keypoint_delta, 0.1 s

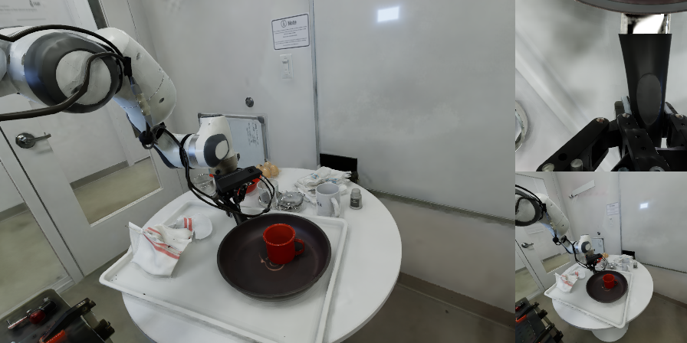R -161 520 781, 0 100 0, -85 0 -53, 26. Camera 584, -6 43 90, 99 15 0

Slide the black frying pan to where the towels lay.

R500504499479501486523501513
